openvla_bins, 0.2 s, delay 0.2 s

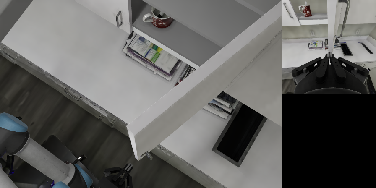R -48 277 1374, 51 -55 66, 80 59 -13, 1. Camera 1927, 0 -22 -98

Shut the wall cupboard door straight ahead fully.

146 111 135 129 127 129 0
